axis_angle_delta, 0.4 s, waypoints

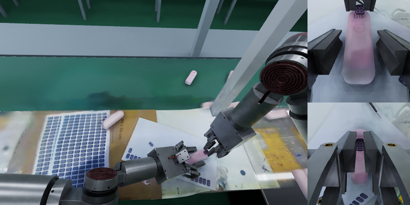R 353 -93 48, 0 -3 -100, -95 -32 1, 8. L 341 -55 18, 25 -78 -57, -95 -31 1, 43. Camera 196 142 549, 58 -9 -81, -7 -100 7

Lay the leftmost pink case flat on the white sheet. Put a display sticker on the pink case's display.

right position: 0.0 0.0 -0.7; rotation: 0.32 -0.70 -0.64 0.1; gripper: 0.3
left position: 0.0 0.0 0.0; gripper: 4.4
